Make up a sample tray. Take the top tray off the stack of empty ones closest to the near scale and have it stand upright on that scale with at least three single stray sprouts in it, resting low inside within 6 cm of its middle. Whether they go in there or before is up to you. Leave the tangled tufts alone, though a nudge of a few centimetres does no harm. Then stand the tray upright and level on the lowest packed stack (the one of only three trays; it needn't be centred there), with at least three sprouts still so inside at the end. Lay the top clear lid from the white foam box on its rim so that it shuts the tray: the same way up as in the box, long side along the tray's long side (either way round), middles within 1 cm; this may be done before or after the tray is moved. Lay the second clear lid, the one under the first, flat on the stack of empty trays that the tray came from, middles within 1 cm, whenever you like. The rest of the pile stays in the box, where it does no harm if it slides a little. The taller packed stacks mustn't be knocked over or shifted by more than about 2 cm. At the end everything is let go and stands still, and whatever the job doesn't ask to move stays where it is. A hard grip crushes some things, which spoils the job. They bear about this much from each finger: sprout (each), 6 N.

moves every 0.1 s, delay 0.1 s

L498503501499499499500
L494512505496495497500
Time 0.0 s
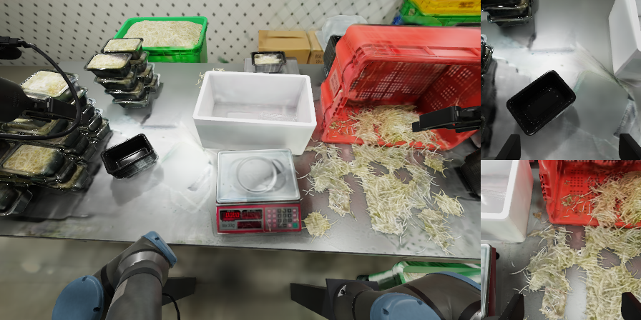C559 R604586320502589546600500497087 L397586330504588548600499494087

L488524510492490495500
L483538515488485493500
L481548517485482492500
L480558518483479492500
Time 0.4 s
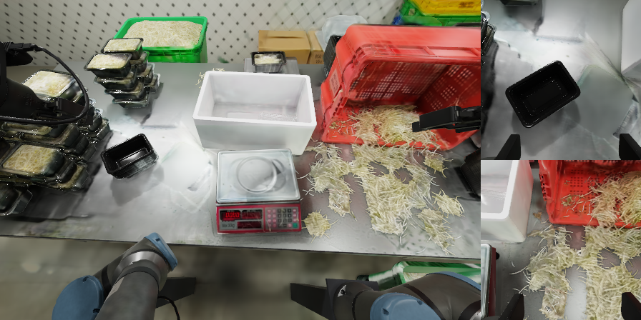C559 R604586320502589546600500497087 L393595333504592539599493508087

L481563518482478493500
L484566517481477496500
L487564514482478498500
L491560511483480500500
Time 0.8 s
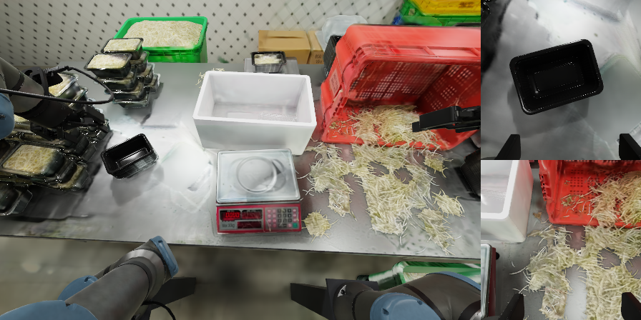C559 R604586320502589546600500497087 L386620340503599515591491540087

L493553507486483501500
L496541505489487501500
L498526503493491501500
L499512501497496501500
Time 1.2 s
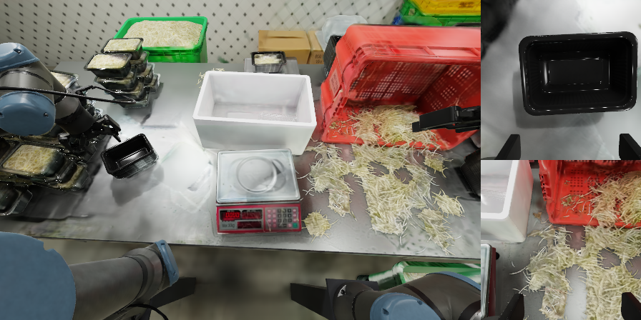C559 R604586320502589546600500497087 L384635342501600501583499556087

L500503501
hold
hold
hold
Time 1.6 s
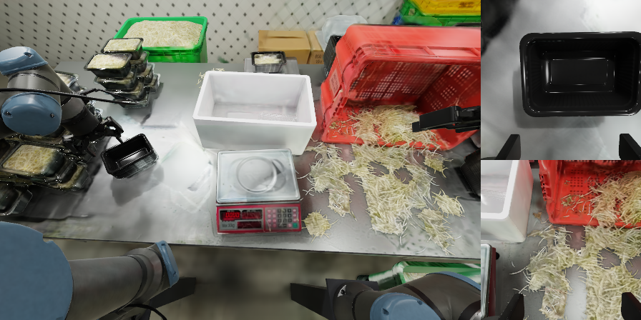C559 R604586320502589546600500497087 L384637342500600500582500557087

hold
L487515503
L460548506
L437578503
L443574497
L470541495
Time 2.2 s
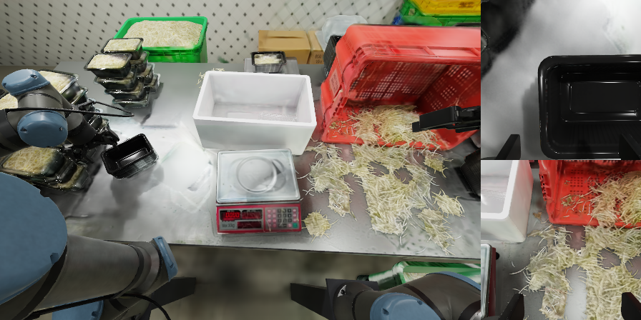C559 R604586320502589546600500497087 L370654344500600500582500557087

L492512498
hold
hold
hold
L500500499500499499460
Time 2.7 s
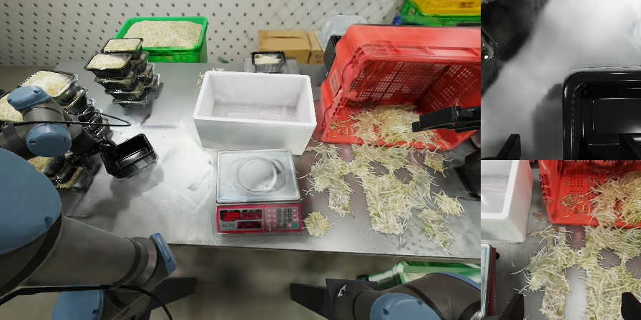C559 R604586320502589546600500497087 L365661343500600500582500557087

L500500499500499499460
L500500500500500500460
L500499501500500500460
L500499501500500500460
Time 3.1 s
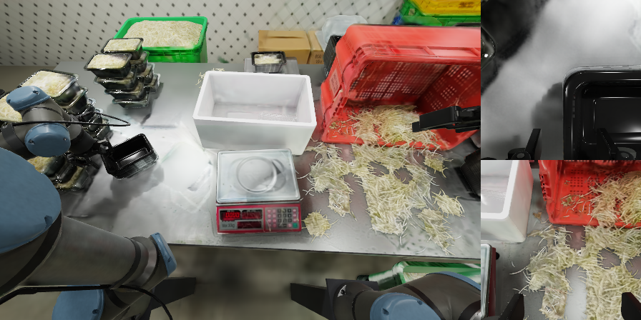C559 R604586320502589546600500497087 L365661343500600500582500558050

L500500500500500500460
L500501499500500500468
L500501499500500500484
L501501499500500500489
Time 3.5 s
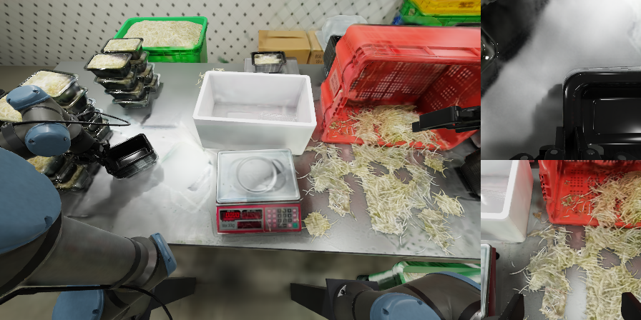C559 R604586320502589546600500497087 L365660343500600500582500558011

L501501499500500500489
L501501499500500500489
hold
hold
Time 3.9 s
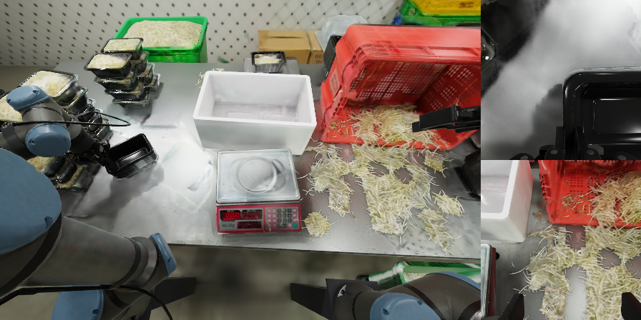C559 R604586320502589546600500497087 L365660343500600500582500558011

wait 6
L501494499
L501488499
L500483499
L500483500
L500483500
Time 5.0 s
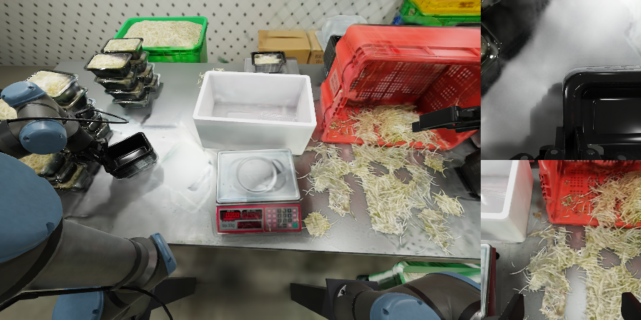C559 R604586320502589546600500497087 L365657343500600500582500558011

L500482500
L500482500
L500487501
L500488501
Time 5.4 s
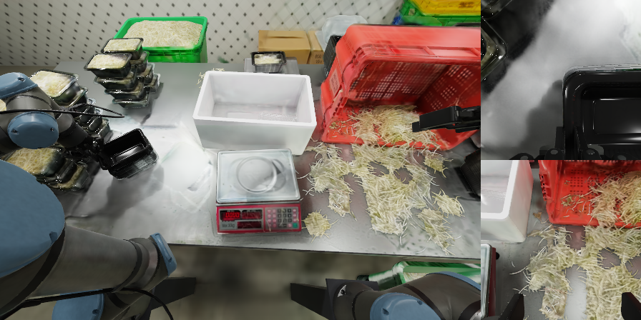C559 R604586320502589546600500497087 L365651343500600500582500558011

L500486500
L500482500
L500482500
L500483500
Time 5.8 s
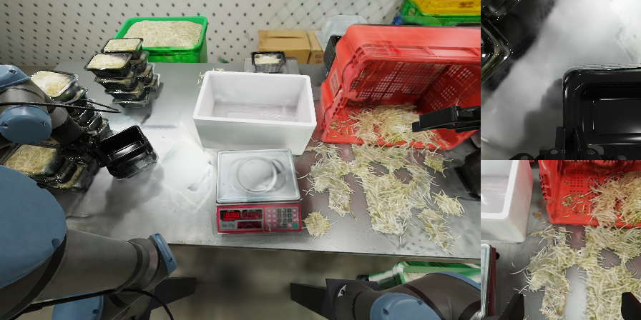C559 R604586320502589546600500497087 L365646343500600500582500558011

L501483500
L500482500
L500487500
L500493500
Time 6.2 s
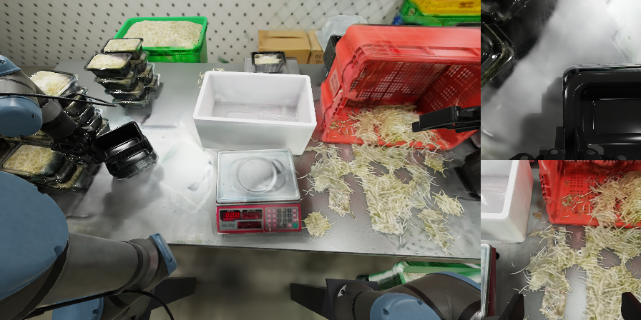C559 R604586320502589546600500497087 L365640343500600500582500558011

hold
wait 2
L509499503500501500490
L532497510500504500490
L566495517501509499490
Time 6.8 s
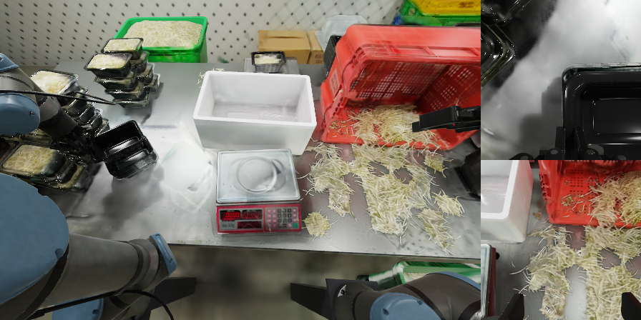C559 R604586320502589546600500497087 L367639344500600500582500557011

L597493519501514499490
L618492513501517498490
L628492501501518499490
L625490490501517498490
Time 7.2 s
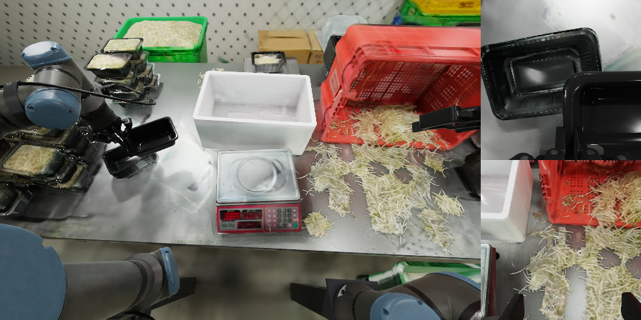C559 R604586320502589546600500497087 L401637349501600501591498542011

L612492480501516499490
L589495477500513498490
L557496482500509499490
L526499490500504499490
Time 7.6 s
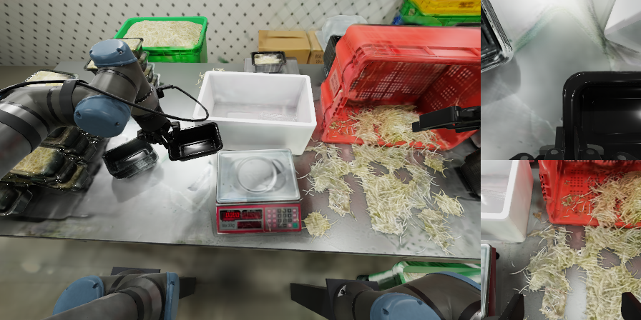C559 R604586320502589546600500497087 L439634343503600502597496525011

L506500497
hold
hold
hold
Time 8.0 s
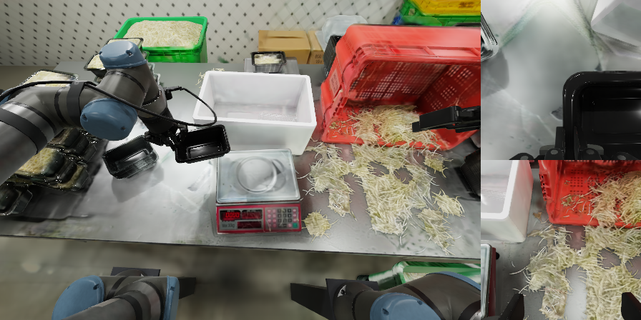C559 R604586320502589546600500497087 L442633342504600502597496522011

L514503499500501500490
L547509497500506500490
L588516489499511499490
L614521479499515498490
L612521470499515498490
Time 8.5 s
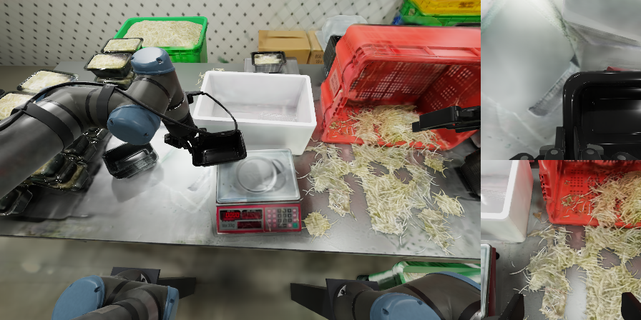C559 R604586320502589546600500497087 L462637339505600501599495514011

L581516473500511499490
L539507485500505500490
L511502496
hold
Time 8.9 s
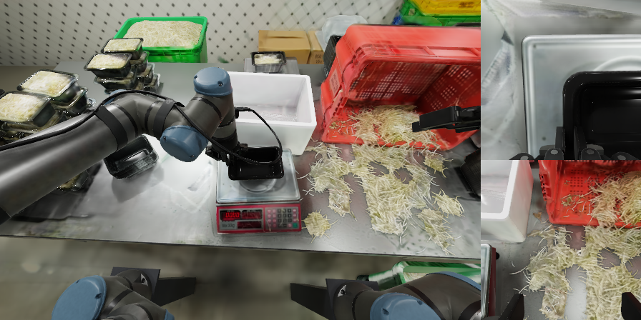C559 R604586320502589546600500497087 L488642331506600500600494502011

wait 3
L500506500
L500518500
L500523500
L499517499
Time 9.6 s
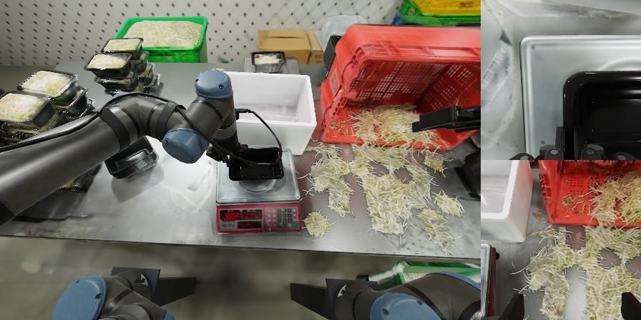C559 R604586320502589546600500497087 L488646332506600500600494502011

L499506499
hold
hold
hold
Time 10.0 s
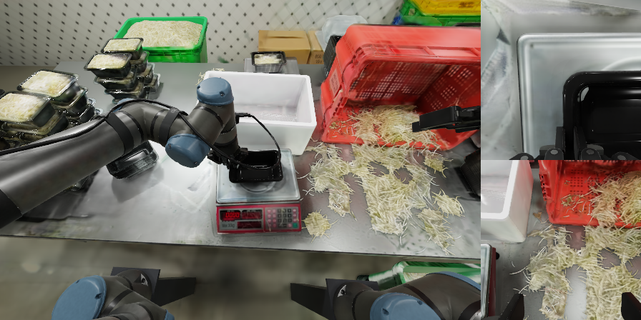C559 R604586320502589546600500497087 L488648331506600500600494502011

L500500500500500500539
L500500500500500500539
L500500500500500500539
L500500500500500500527
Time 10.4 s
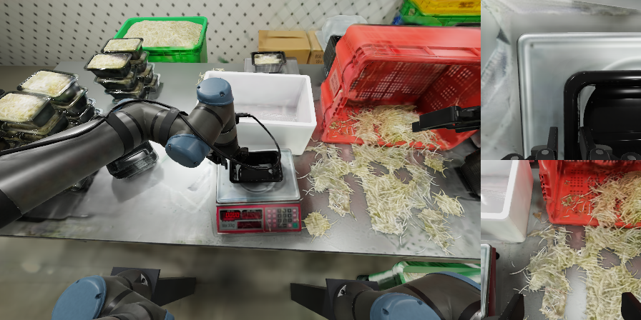C559 R604586320502589546600500497087 L488648331506600500600494502029

L500500500500500500514
hold
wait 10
L494491502500500498500
L480467506499500494500
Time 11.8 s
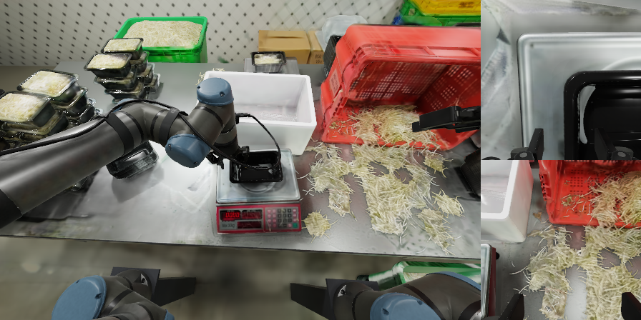C559 R604586320502589546600500497087 L488648332506600500600494502050

L461437508498500489500
L448414507499500485500
L445408499501500484500
L453418492503500485500
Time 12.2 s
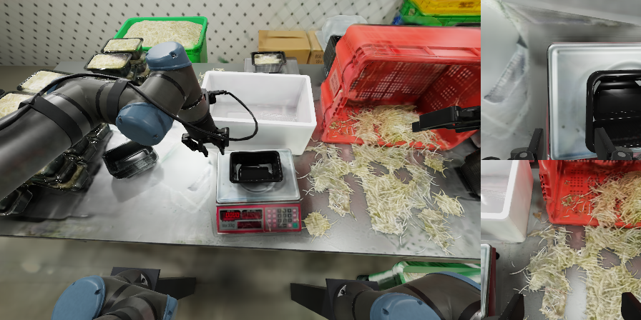C559 R604586320502589546600500497087 L474626333519598498598481503050

L470443490503500490500
L487473495502500495500
L498493499
L500499500
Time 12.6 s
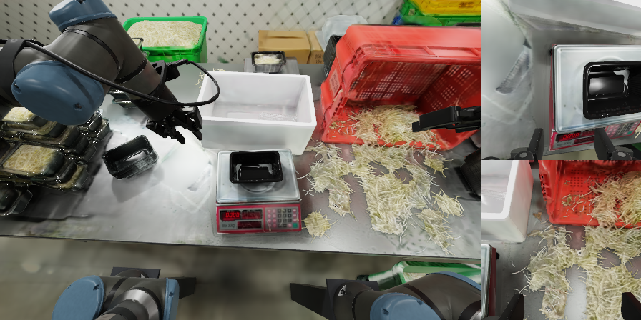C559 R604586320502589546600500497087 L464608331531595501595469502050

hold
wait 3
R500500500500500500460
R500500500500500500460
R500500500500500500460
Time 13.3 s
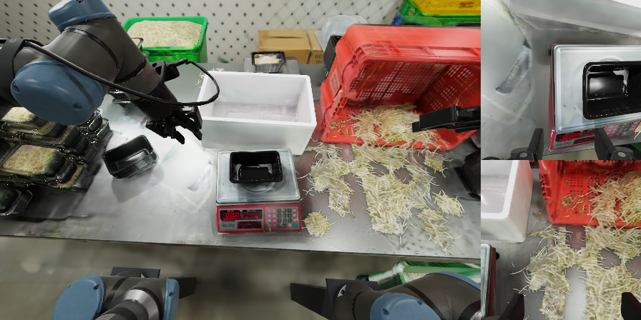C559 R604586320502589546600500497079 L464608331531595501595469502050

R500500500500500500460
R500500500500500500467
R500500500500500500475
R500500500500500500488
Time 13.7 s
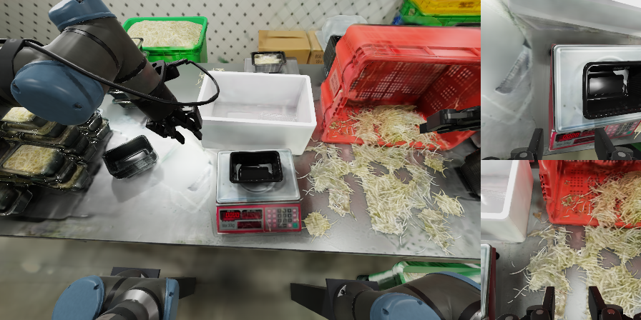C559 R604586320502589546600500497028 L464608331531595501595469502050

hold
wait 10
R503511501498501500500
R510541501494503500500
R521583498488507500500
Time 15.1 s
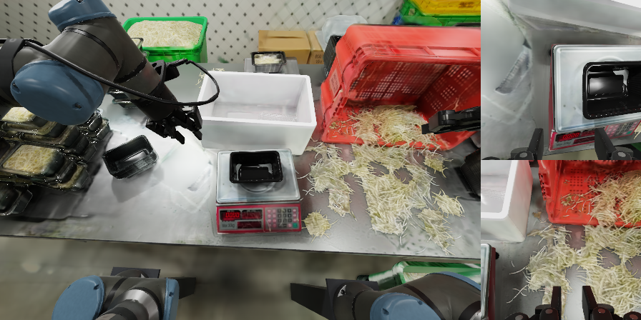C559 R605588320502589545600499497022 L464608331531595501595469502050

R532622486483510501500
R539645467480513502500
R527598472486509502500
R525598458486510503500
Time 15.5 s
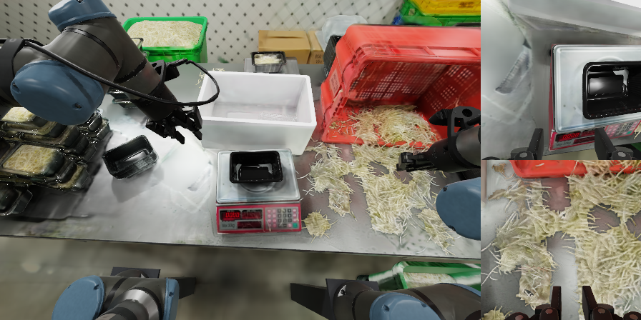C559 R617635312505597523598499483022 L464608331531595501595469502050

R524601443485510504500
R521592445486509503500
R513571445488508504500
R508558448491507504500
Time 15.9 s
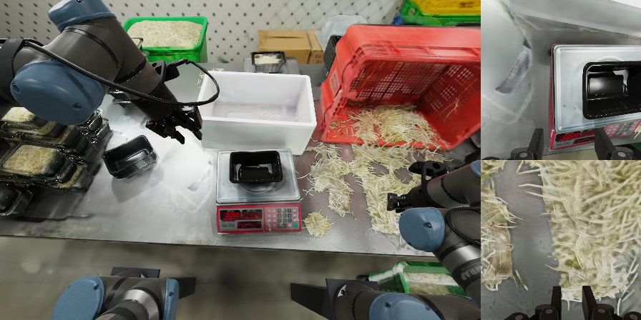C559 R623662296503600509596499473022 L464608331531595501595469502050

R508560444490508504500
R502525475496503501500
R500506494
hold
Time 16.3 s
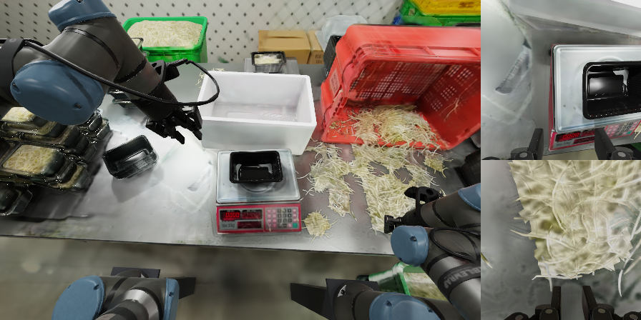C559 R625677282500600500594500467022 L464608331531595501595469502050

hold
hold
R510503498
R531507491
R550512483
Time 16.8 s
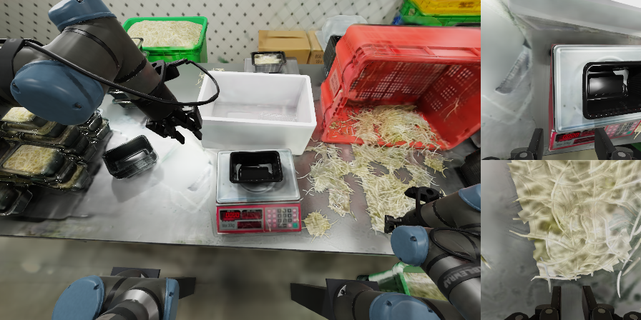C559 R627678281500600500595500467022 L464608331531595501595469502050

R547511482
R526507490
R507502497
R501500501
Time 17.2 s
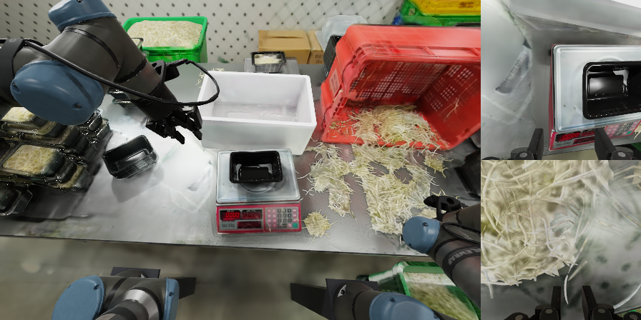C559 R640681276500600500594500467022 L464608331531595501595469502050

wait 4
R499501499
R498503499
R497505498
R498505499
R498505498
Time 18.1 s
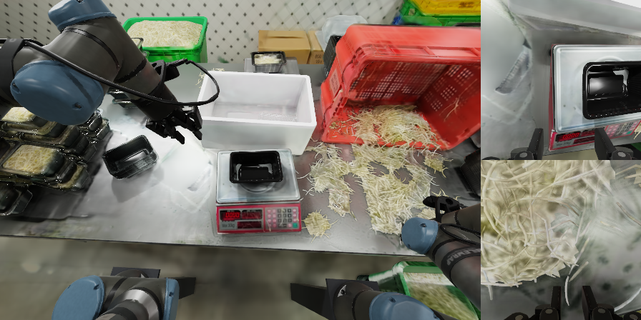C559 R640682276500600500594500467022 L464608331531595501595469502050

R498505498
R498503498
R498503499
R498503499
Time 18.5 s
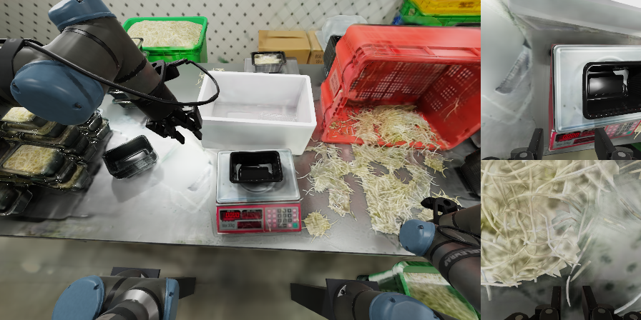C559 R640683276500600500594500467022 L464608331531595501595469502050

R498504499
R499503499
R499503499
R499503499
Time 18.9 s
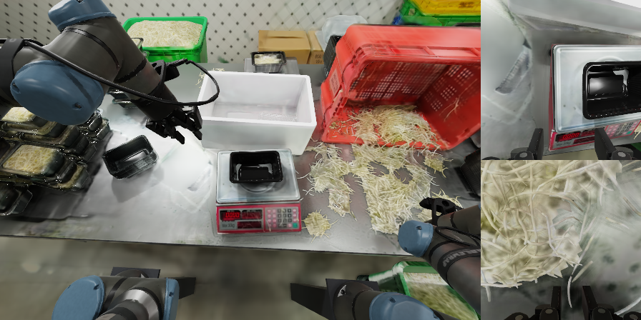C559 R639684276500600500594500467022 L464608331531595501595469502050

R498504499
R498503499500499501500
R498503499
R499502499
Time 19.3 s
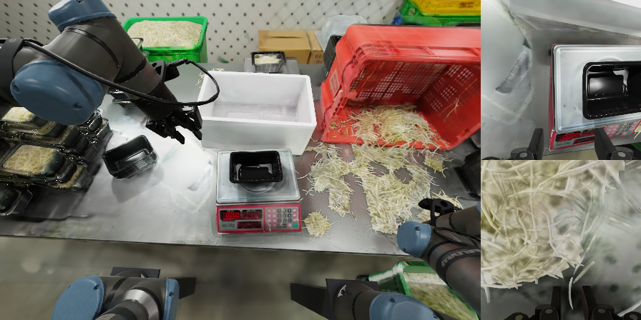C559 R639685275500600500595500468022 L464608331531595501595469502050

R499503500
R499503499
R499503499
R499502499
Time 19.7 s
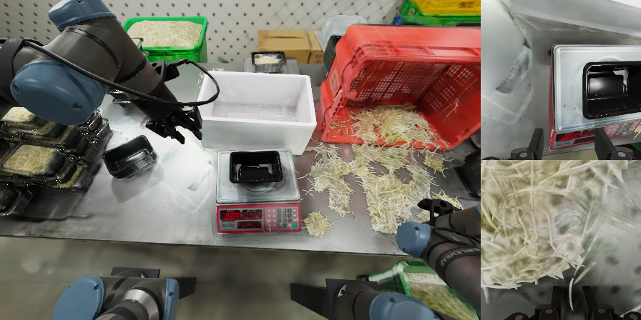C559 R639686276500600500595500468022 L464608331531595501595469502050

hold
hold
hold
R499501500500500500483
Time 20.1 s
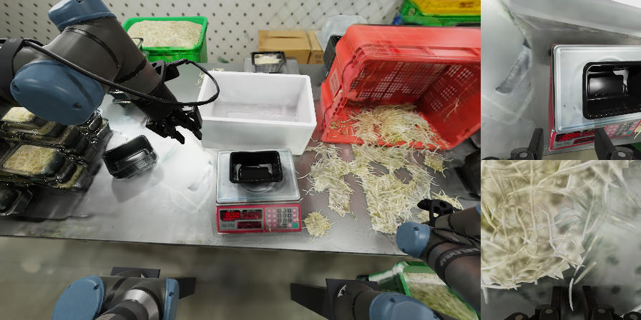C559 R639686275500600500595500468022 L464608331531595501595469502050

R500500500500500500483
R500500500500500500483
hold
hold
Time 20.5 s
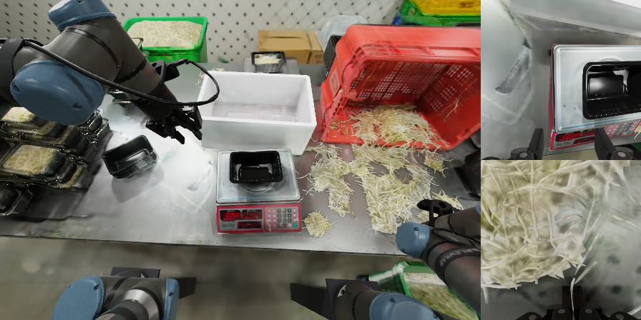C559 R639686275500600500595500468005 L464608331531595501595469502050

hold
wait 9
R500500500500500500517
R500500500500500500517
R500500500500500500517
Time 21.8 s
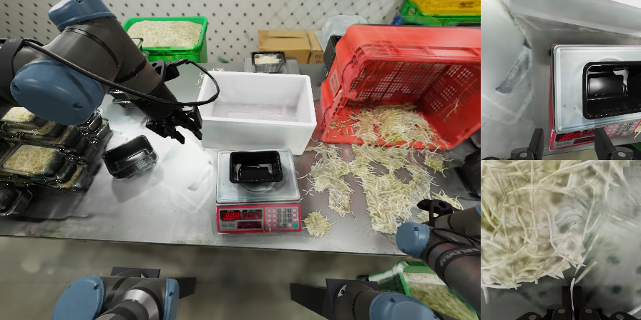C559 R639686275500600500595500468011 L464608331531595501595469502050

hold
hold
hold
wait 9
R500500500500500500482
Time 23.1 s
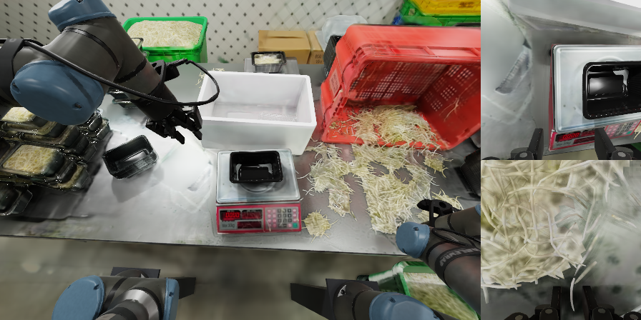C559 R639686275500600500595500468022 L464608331531595501595469502050

R500500500500500500482
R500500500500500500483
hold
hold
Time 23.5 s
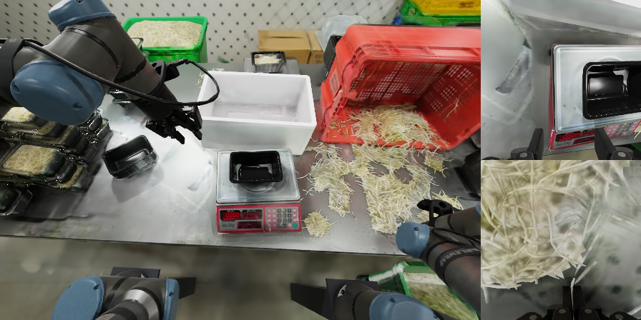C559 R639686275500600500595500468005 L464608331531595501595469502050

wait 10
R500491501
R500474501
R500467500
R500477500
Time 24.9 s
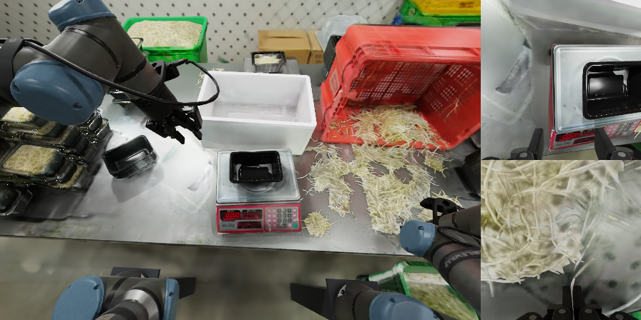C559 R639679275500600500595500468005 L464608331531595501595469502050

R500493500
hold
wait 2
R499498505
R494493519
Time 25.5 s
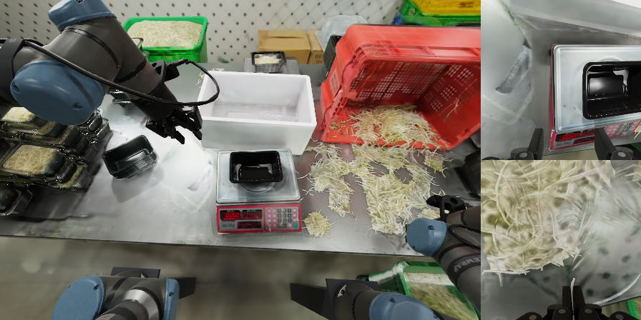C559 R639677275500600500595500468005 L464608331531595501595469502050

R486484539
R475476558
R462468573
R446463583
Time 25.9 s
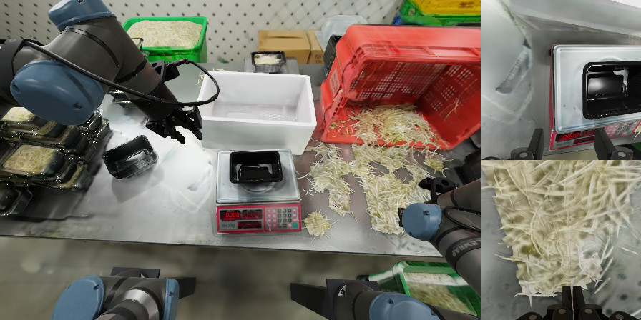C559 R631670294500600500595500468005 L464608331531595501595469502050

R429459587
R412457584
R397456575
R386456563
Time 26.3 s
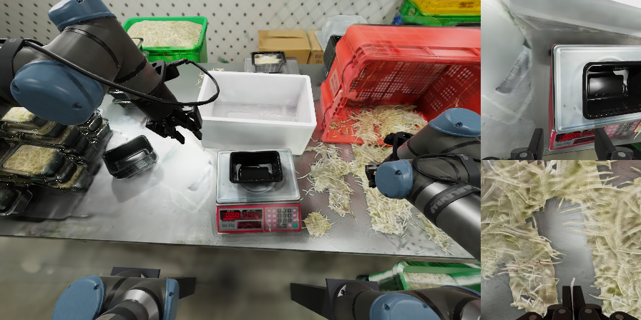C559 R607656321500600500595500468005 L464608331531595501595469502050

R381458548
R383461533
R391465519
R406471508
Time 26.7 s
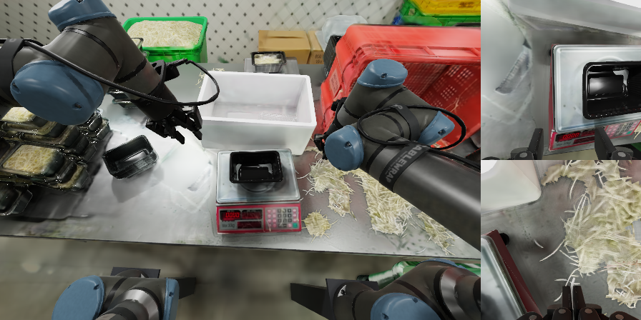C559 R565641338500600500595500468005 L464608331531595501595469502050

R428479502
R455488499
R480495499
R495499499
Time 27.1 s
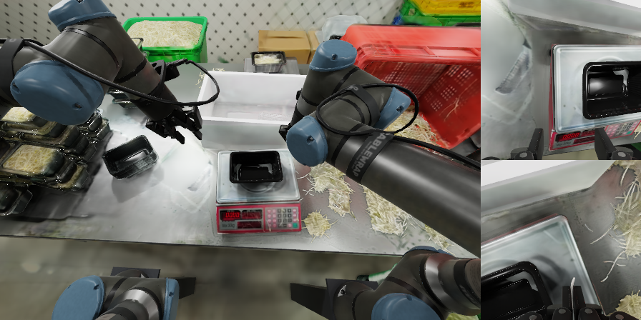C559 R541634339500600500595500468005 L464608331531595501595469502050

hold
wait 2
R476514499
R424545493
R379574480
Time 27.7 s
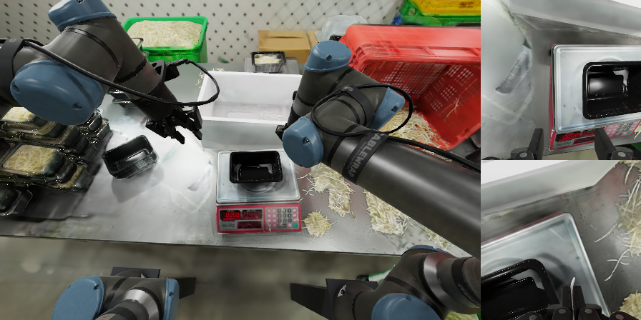C559 R535636339500600500595500468005 L464608331531595501595469502050

R410557481
R441540481
R479514492
R483511493
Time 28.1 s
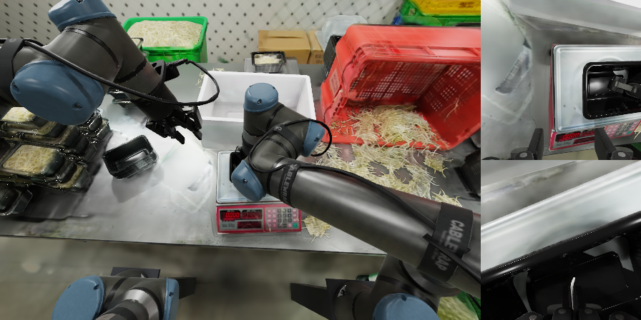C559 R506655333500600500595500468005 L464608331531595501595469502050

hold
hold
hold
R501500500500500500517
R501500500500500500517
